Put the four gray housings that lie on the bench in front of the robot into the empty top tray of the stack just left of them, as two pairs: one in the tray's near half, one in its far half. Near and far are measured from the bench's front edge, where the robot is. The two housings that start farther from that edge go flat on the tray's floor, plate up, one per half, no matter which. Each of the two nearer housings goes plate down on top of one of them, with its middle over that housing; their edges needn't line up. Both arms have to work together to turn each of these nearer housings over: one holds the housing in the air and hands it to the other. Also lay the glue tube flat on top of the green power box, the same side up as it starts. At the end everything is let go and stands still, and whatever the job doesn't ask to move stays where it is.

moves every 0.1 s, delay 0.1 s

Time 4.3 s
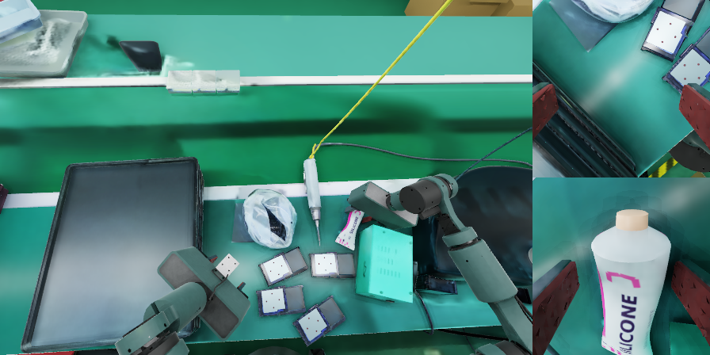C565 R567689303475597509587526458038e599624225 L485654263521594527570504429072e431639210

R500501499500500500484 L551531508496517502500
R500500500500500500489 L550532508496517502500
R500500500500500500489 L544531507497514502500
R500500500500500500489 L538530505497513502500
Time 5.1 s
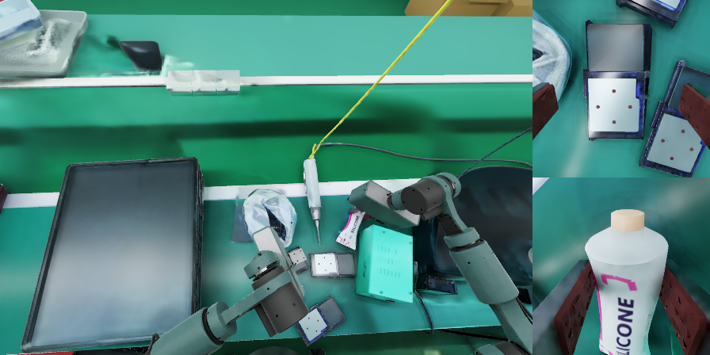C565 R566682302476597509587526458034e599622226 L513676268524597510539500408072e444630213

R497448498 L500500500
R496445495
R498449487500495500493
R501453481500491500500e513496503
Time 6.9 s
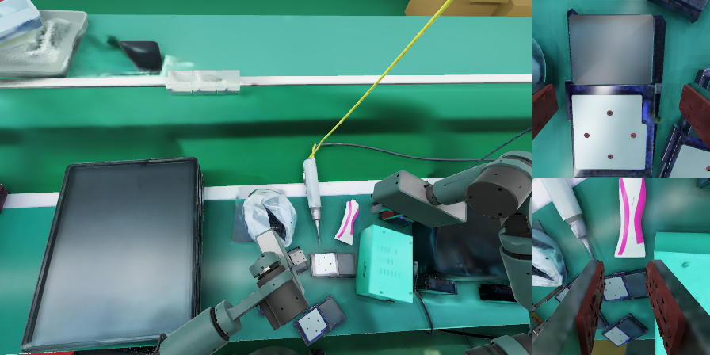C565 R566651293474596508591527467022e603619228 L515688269525596510540499408072e445632211

L500509499500500500460
L500502499500500500460
L500500500500500500460
L500500500500500500460
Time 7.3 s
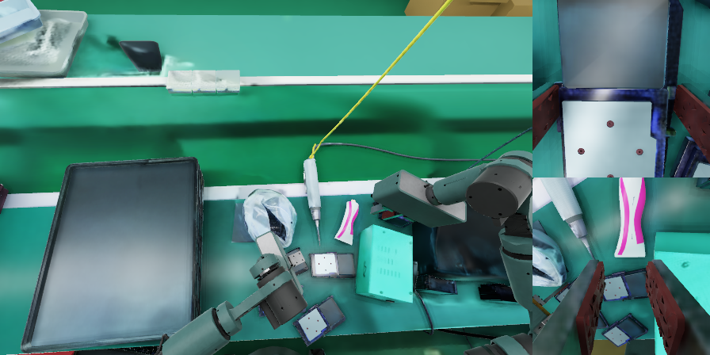C565 R566651293474596508591527467022e603619228 L515690269524596510540500408065e445633211

L500500500500500500460
L499490500
L500479500
L495462503
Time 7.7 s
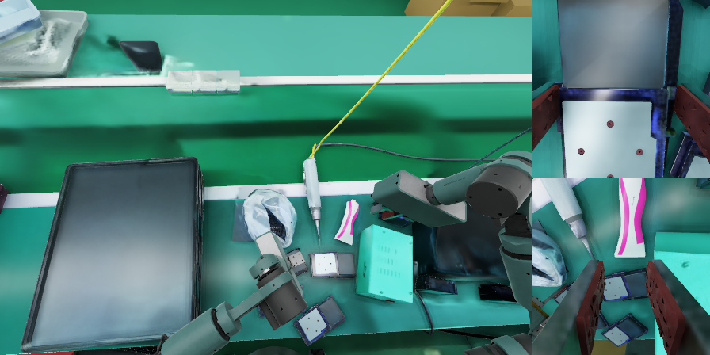C565 R566651293474596508591527467022e603619228 L514687268524597510539500408065e444632212

L488450505
L476447510
L466448515e489485514
L458453518e484485514
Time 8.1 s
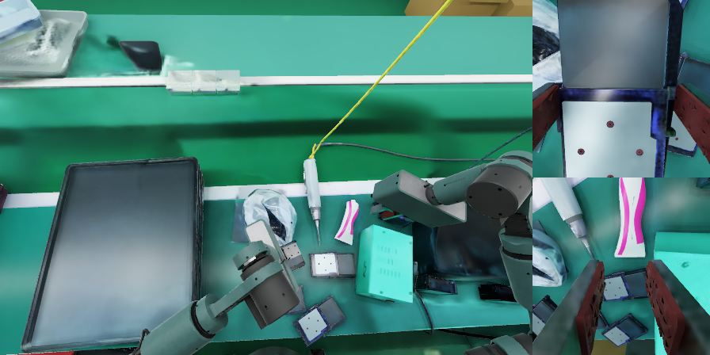C565 R566651293474596508591527467022e603619228 L505665272524597510540499408065e440626217

L454458519
L449464520
L447468521
L443473523
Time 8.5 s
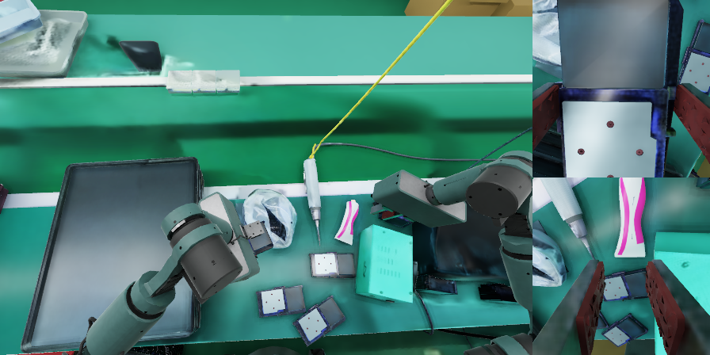C565 R566651293474596508591527467022e603619228 L483649279524597510539499408065e430620222

L442476524
L440480524
L440485524
L439492524
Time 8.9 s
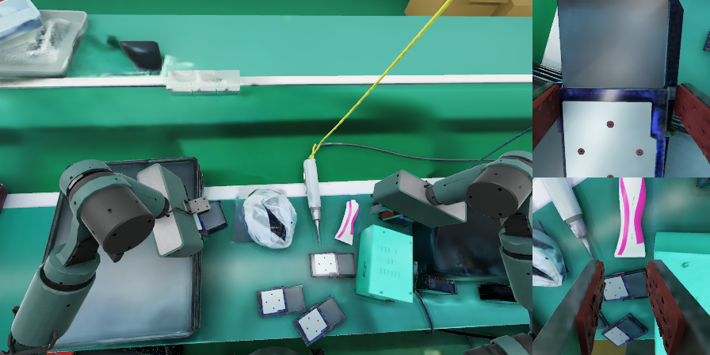C565 R566651293474596508591527467022e603619228 L461641287524597510539500408065e418614225

L439497524500500500490
L445509522
L454519518
L473523510
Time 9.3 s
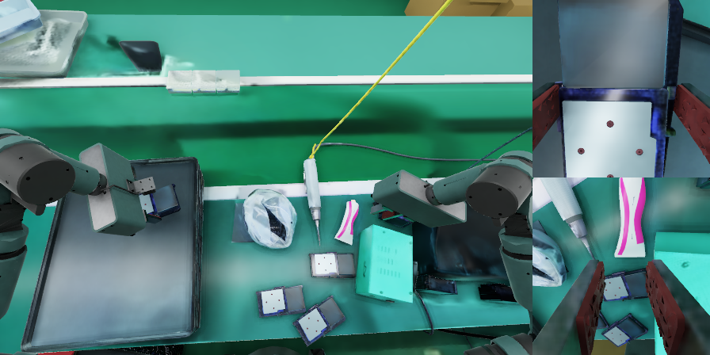C565 R566651293474596508591527467022e603619228 L436642296524597510539500408065e405609226

L488523504
L496513501
L499503500
hold
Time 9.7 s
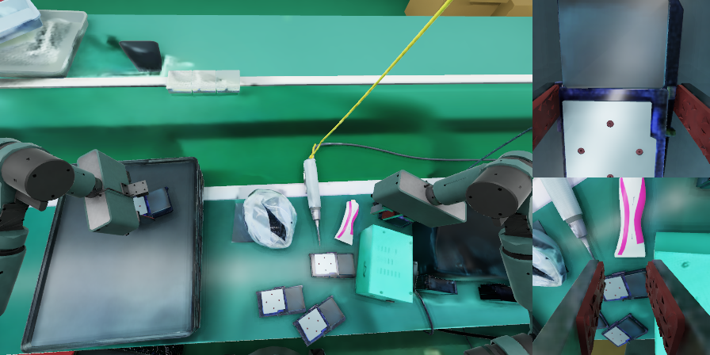C565 R566651293474596508591527467022e603619228 L431650298525596509539499408065e402611225

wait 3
L501508501
L501516501500501501490
L500517500
L500516500
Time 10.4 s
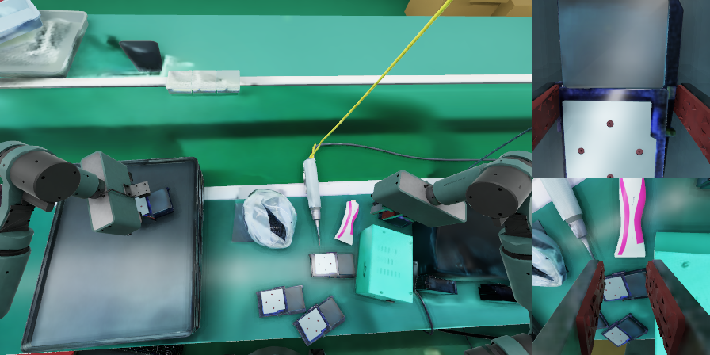C565 R566651293474596508591527467022e603619228 L431654298524597510538500408065e402612224

L500509500500500500522
L500502500500500500522
L500500500500500500516
hold
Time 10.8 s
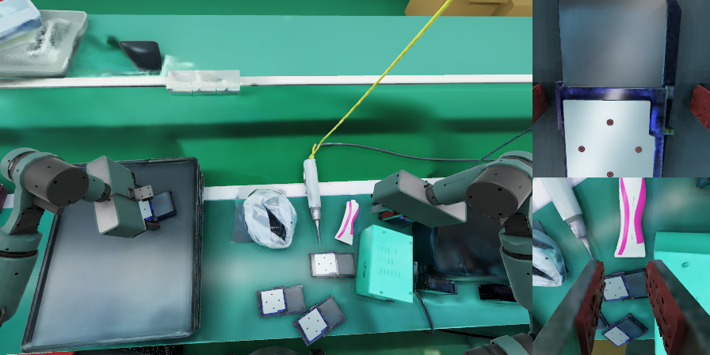C565 R566651293474596508591527467022e603619228 L431657298524597509539499408086e402613224

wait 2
L500491500
L500481500
L510478497501502499500
L521478493501503498500
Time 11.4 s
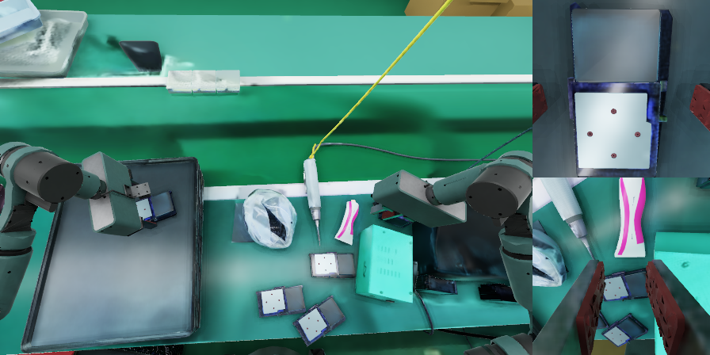C565 R566651293474596508591527467022e603619228 L432651298524597510537500407086e404612225

L537486487500504497494
L551493483500506496494
L558501480500507496500
L558506480501506496500
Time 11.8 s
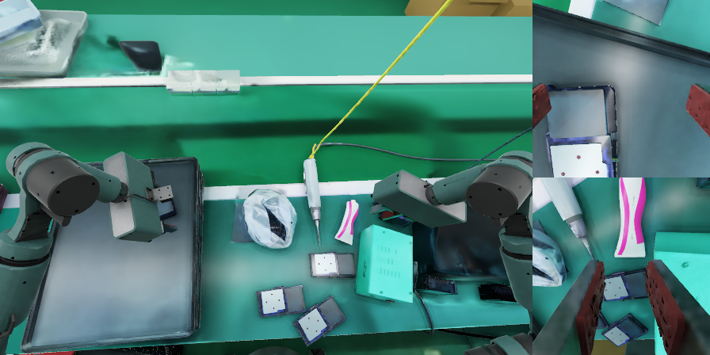C565 R566651293474596508591527467022e603619228 L452646292530595509530499405081e411614225

L559509480501506496500
L560511480500506496500
L559512479500506496500
L558513479500506496500
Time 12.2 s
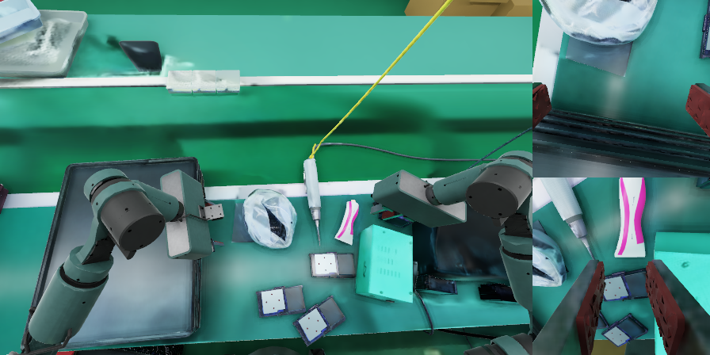C565 R566651293474596508591527467022e603619228 L478651284536593507521499402081e423620223

L558515480500506496500
L559516480501507496500
L557518480501506496500e532510487
L556520480500506496500e532508486
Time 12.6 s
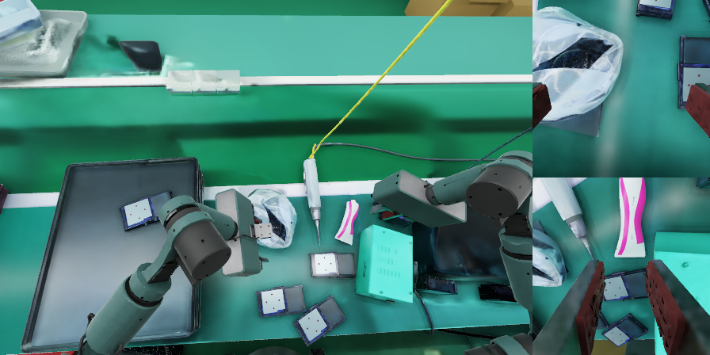C565 R566651293474596508591527467022e603619228 L500656278541591505513499401081e434624220

L557522480500507496500
L555523481501506496500
L548525482501505496500
L544527484500505496500
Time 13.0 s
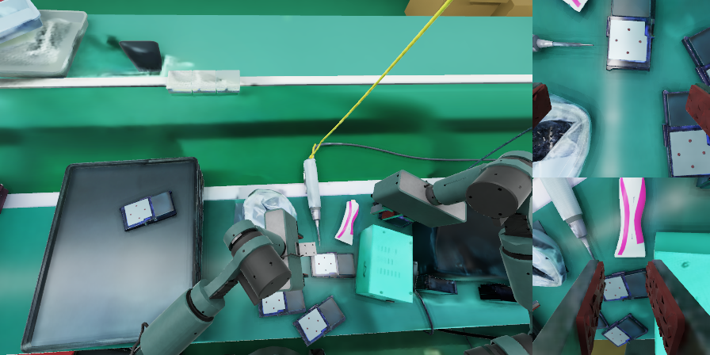C565 R566651293474596508591527467022e603619228 L527667270548588502503500400081e447626215

L529523490500504497500
L514519495
L505510498
L500503499
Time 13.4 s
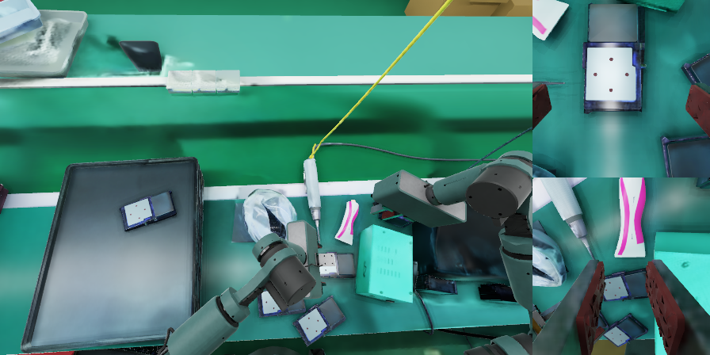C565 R566651293474596508591527467022e603619228 L535676267550587499500499400081e452626212

hold
hold
hold
R500500500500500500540 L506508501500501499500
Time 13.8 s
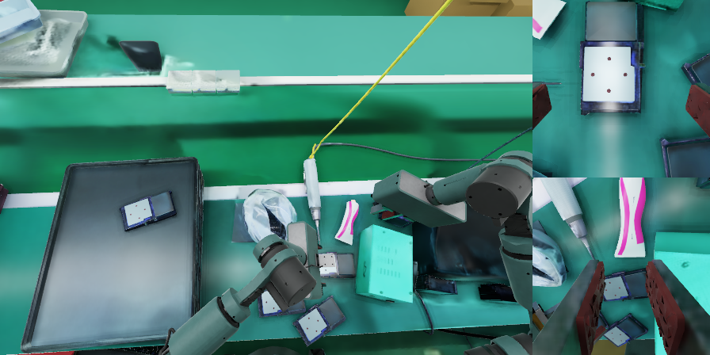C565 R566651293474596508591527467022e603619228 L535676267550587500500500400081e453626212

R500500499500500500540 L511517503
R500500499500500500540 L509524503
R500501500500500500527 L506530501
R500500500500500500510 L504524500
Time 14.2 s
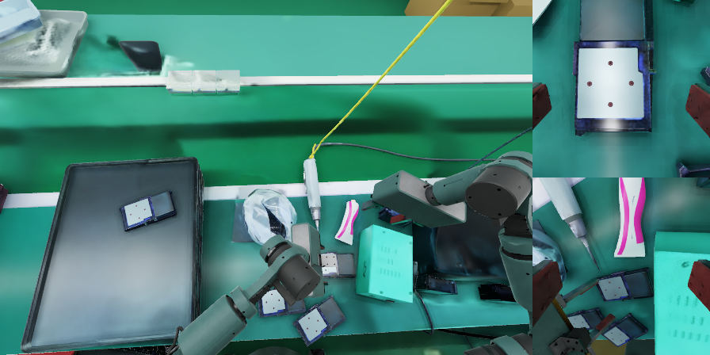C565 R566651293474596507591527467080e603619228 L538686268550587499499500400081e455625212

L501516499
L500508500500500500460
L500502500500500500460
L500500500500500500460
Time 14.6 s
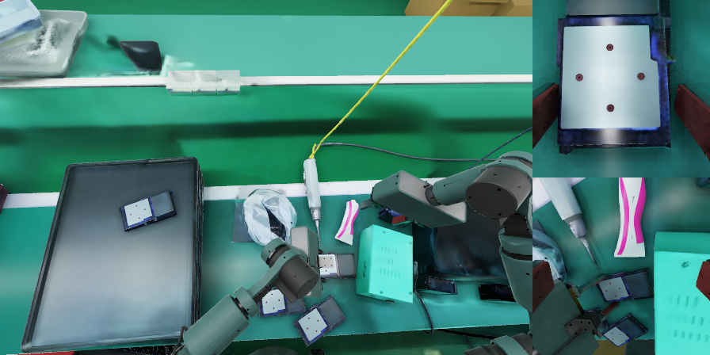C565 R566651293474596507591527467082e603619228 L539690268550587500499500400065e456624211

L500500500500500500460
L500499500500500500460
L500500500500500500460
hold
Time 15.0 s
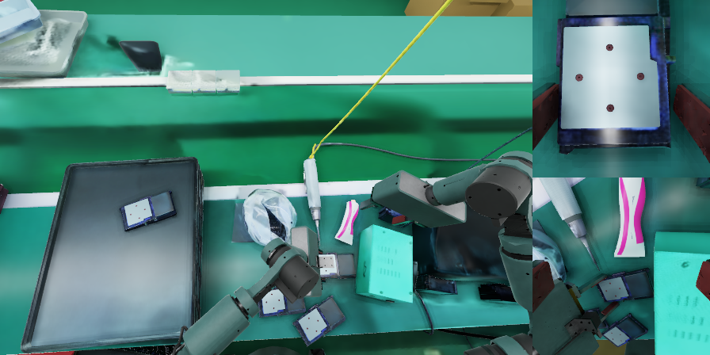C565 R566651293474596507591527467082e603619228 L539690268550587500499500400065e455624212

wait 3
L500490500
L500480500
L492465500500498500490
L485453499500497500490
R493502494499504500500 L470454498500497500490
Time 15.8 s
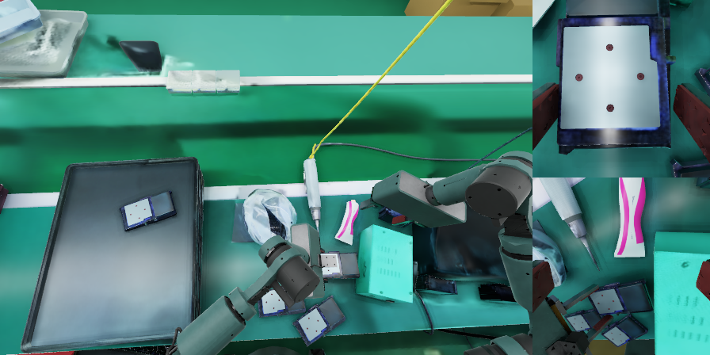C565 R566651293474596507591527467082e602620227 L536675268551586501501500400065e451627212

R485503488498508500500 L456458496500497500490
R472508478496514499500 L448465496500496500490
R463513469494519499500 L444471496500496500490
R457517464493522500500 L441476496500497500490
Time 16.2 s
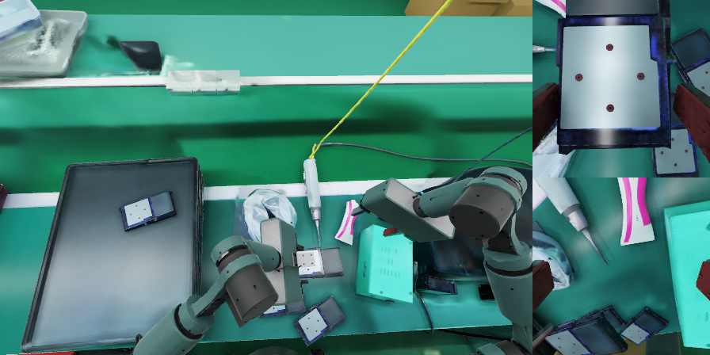C565 R556654284477597507581523446082e596625223 L515659265550586504506500400065e440633212

R453520462492524499500 L440480496500496500490
R453522461492525499500 L437484496500496501490
R453523461492525500500 L438486495500496501490
R452524461492524500500 L437489496500496500490e472510495
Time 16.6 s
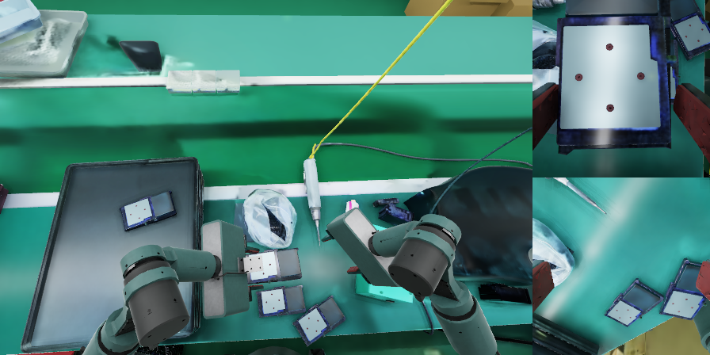C565 R539663269480598504558515420082e583633213 L492652263550586506511500401065e427638211

R454525462493524499500 L436491496500496500490e471508494
R457523464493523499500 L436493496499496500490
R460521466493521499500 L437494495500497501490
R471515475495515500500 L435496495500496501490
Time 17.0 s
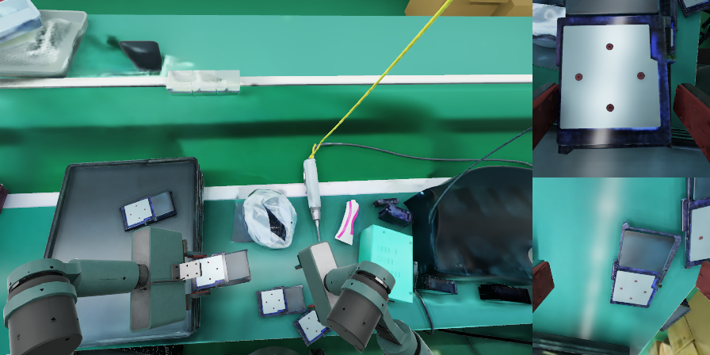C565 R519674251483599499520503402082e569637200 L461647260550586509518500402065e412641208

R480509483497510500500e483500483 L435498495500496500490
R491504492499505500500e490499491 L440502496500496500490
R497501498 L445504496500496500490
L460507497500497500490
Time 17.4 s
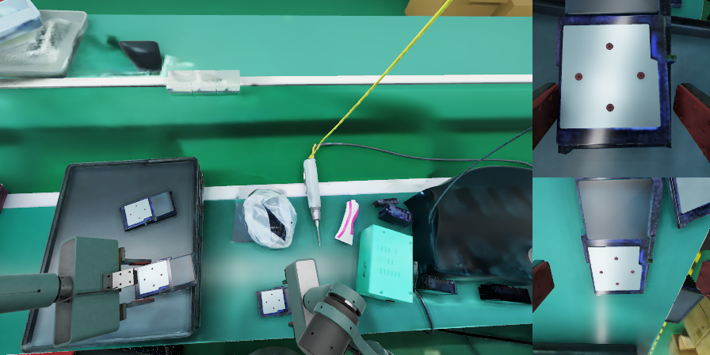C565 R513676247483598498512501401082e564638194 L435647257549586512523500403065e399643203

L476509498
L489506499
L498502500
hold
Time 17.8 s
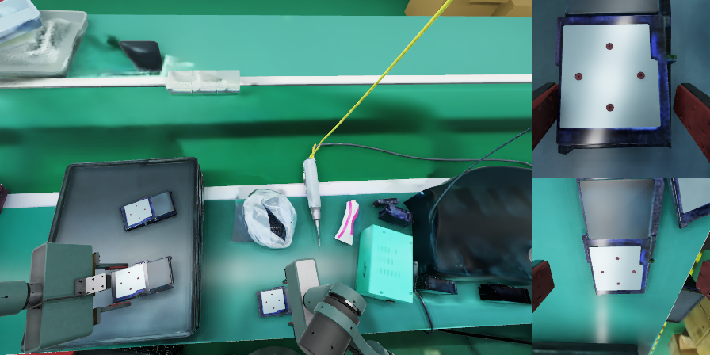C565 R513676247482598499512501401082e564638194 L428650256549586513525500403065e394644200

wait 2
R498509500 L499504497500499501490
R496519500499499499500 L498509495
R497527499 L499512497
R498531500 L500513499499499500490
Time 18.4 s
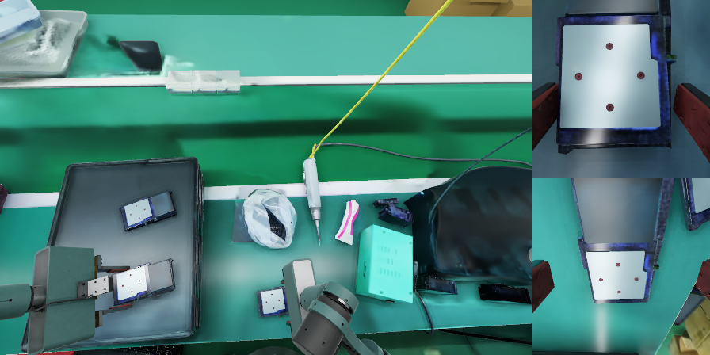C565 R512683247483599498512500401082e565639193 L428653255549586513525500403065e394646198

R499525499 L500512499
R500518499 L500511500
R500508500500499500460 L500506500500500500521
R500502500500499500460 L500501500500500500521
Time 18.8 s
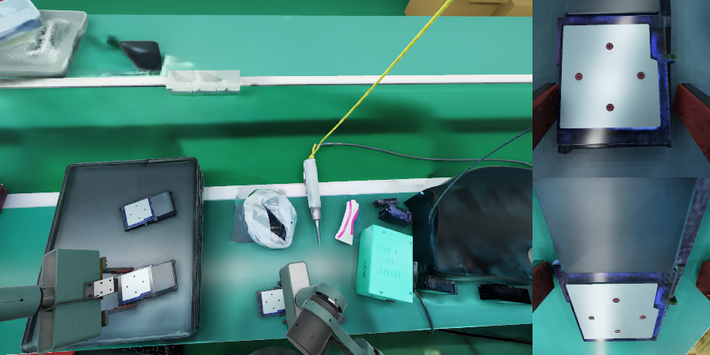C565 R512691247483599498513500401067e565641192 L428657255549586513526499403070e394648195

R500500500500500500460 L500500500500500500516
R500500500500500500460
R500500500500500500460
R500500500500500500460
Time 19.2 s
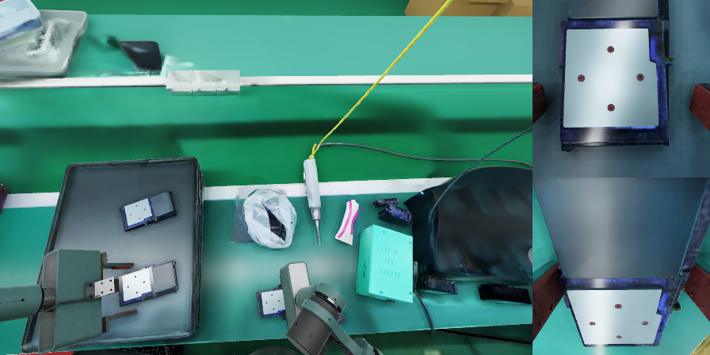C565 R512691247483599498513500401065e566641192 L428657255549586513526499403085e394648195

R500491500500500501490 L500490500
R500483500500500503490 L500481500500500499500
R499474501500501512490 L512475501501501492500
R498469501499501521490 L523473502502502486500
